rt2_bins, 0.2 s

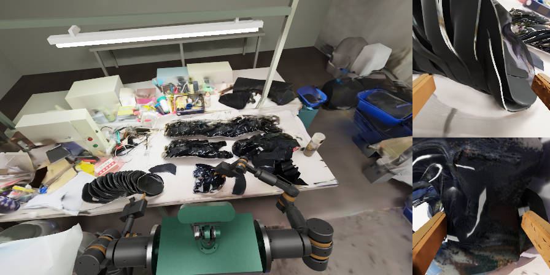R 502 -94 58, 14 48 -86, -11 -86 -50, 54. L 358 430 90, 94 1 -35, 13 -94 33, 72. Camera -128 -4 1213, 65 -1 -76, -4 -100 -2

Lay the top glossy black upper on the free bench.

0 128 128 130 128 128 128 86 128 128 128 128 128 128 1
